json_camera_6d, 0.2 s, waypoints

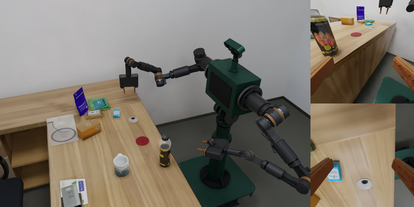R -203 -93 2219, -1 80 60, 99 -7 11, 72. L 286 260 1726, -81 -9 58, 54 -48 69, 72. Base. Head 0 28. Camera 1314, 0 -83 -56
{"right": {"position": [-0.203, -0.093, 2.219], "rotation": [-0.130, -0.600, 0.790, 0.991, -0.070, 0.110], "gripper": 0.072}, "left": {"position": [0.286, 0.260, 1.726], "rotation": [-0.218, -0.870, -0.442, 0.540, -0.485, 0.688], "gripper": 0.072}, "base": [0.000, 0.000, 0.000], "head": [0.000, 0.492]}

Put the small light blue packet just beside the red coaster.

{"right": {"position": [-0.203, -0.093, 2.219], "rotation": [-0.131, -0.600, 0.790, 0.991, -0.071, 0.110], "gripper": 0.072}, "left": {"position": [0.286, 0.260, 1.726], "rotation": [-0.218, -0.870, -0.443, 0.541, -0.485, 0.687], "gripper": 0.072}, "base": [0.009, 0.004, 0.000], "head": [0.000, 0.491]}
